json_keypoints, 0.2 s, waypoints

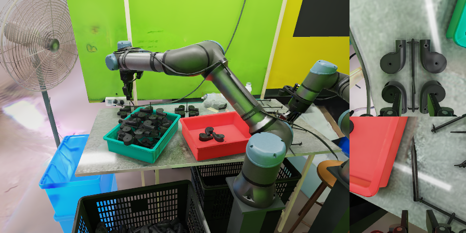R 237 -2 122, 16 22 -96, 42 -90 -14, 25. L 683 714 116, 0 0 -100, -98 22 0, 35. Camera -499 608 644, 86 -13 -50, -14 -99 1
{"right": {"points": [218.3, -28.3, 237.9, 228.0, 18.5, 125.6, 247.0, -22.2, 119.4]}, "left": {"points": [682.3, 713.5, 236.4, 655.6, 719.7, 116.3, 709.5, 707.5, 116.4]}}

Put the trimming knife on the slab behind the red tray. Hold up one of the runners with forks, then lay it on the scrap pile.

{"right": {"points": [227.3, -25.8, 200.7, 245.4, 26.3, 91.8, 265.9, -13.5, 85.5]}, "left": {"points": [681.4, 711.9, 203.8, 654.2, 718.0, 83.8, 708.8, 705.7, 83.8]}}
